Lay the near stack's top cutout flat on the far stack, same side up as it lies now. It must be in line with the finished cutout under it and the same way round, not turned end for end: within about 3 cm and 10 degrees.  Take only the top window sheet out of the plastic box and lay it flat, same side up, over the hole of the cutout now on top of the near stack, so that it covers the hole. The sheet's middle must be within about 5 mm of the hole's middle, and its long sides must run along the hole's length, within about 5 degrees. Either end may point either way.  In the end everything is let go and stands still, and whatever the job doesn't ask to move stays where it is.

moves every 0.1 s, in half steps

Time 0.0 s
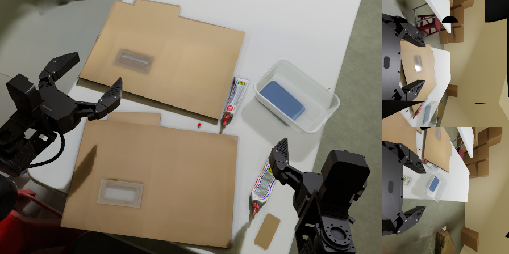C570 R561662303517557580598500479108e536656184 L456661347549524584586501449108e386656215

L490502481493498495500
L479504462489498489500
L456506423475494479500e466462422
L438510393466492470500e458440392
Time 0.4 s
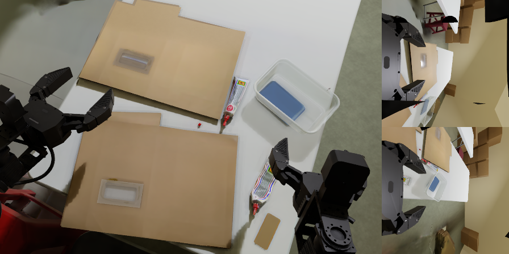C570 R561662303517557580598500479108e536656184 L451661336551528581586483452108e384652205

L428512378464492470500
L424514376462490468500
L424512376460490469500e475386380
L424514378460490469500e461366396
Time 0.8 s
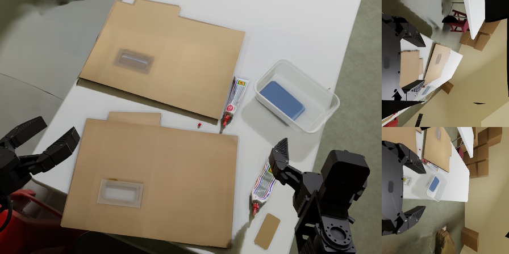C570 R561662303517557580598500479108e536656184 L438662311555535575579450466108e380632181

L424518376462492470494
L424518374460492471494
L422520375458492471494e462326452
L424520374460492471500e467328474
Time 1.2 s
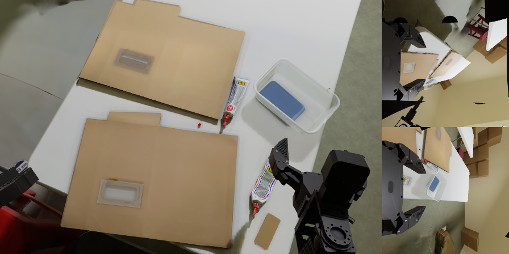C570 R561662303517557580598500479108e536656184 L425664287562540568564424486103e373603168

L430548376456492469500
L437568383453492465500
L459602412458492469500e444484535
L476628438463492474500e430536551
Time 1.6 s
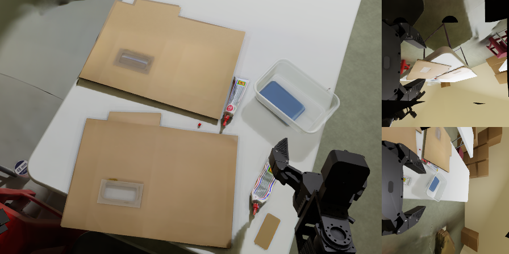C570 R561662303517557580598500479108e536656184 L415679267568543559544411514102e366591170

L522626479471496475500
L552616514477496479500
L579574549490498487500
L589540564e493588541
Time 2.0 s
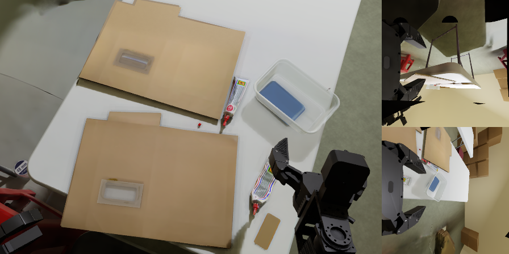C570 R561662303517557580598500479108e536656184 L425699270571544555534410527102e361608178

L569512556e487556538
L548504532
L522504513
L509500507
